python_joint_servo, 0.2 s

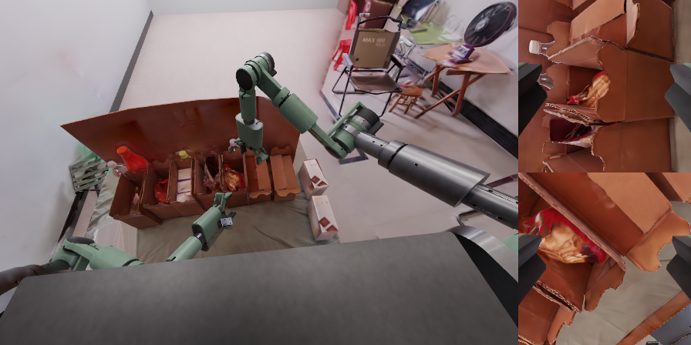R joints 165 -101 -114 -53 34 116 96, 554 -14 310, 1 0 -100, -72 -69 -1, 74. L joints 68 82 7 -118 41 91 -14, 385 77 251, 74 -42 -53, -61 -7 -79, 73. Torso joints 518. Base. Head -6 57. Camera 109 -5 887, 54 -5 -84, -10 -100 -1
right.servo_j([2.887, -1.760, -1.994, -0.924, 0.587, 2.032, 1.682])
right.gripper.move(0.074)
left.servo_j([1.194, 1.422, 0.120, -2.058, 0.723, 1.582, -0.248])
left.gripper.move(0.073)
torso.move(0.518)
base.move(0.000, 0.000, 0.000)
head.move(-0.101, 1.002)

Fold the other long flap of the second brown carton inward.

right.servo_j([2.880, -1.765, -1.960, -0.923, 0.545, 2.046, 1.640])
right.gripper.move(0.075)
left.gripper.move(0.075)
head.move(-0.099, 0.999)
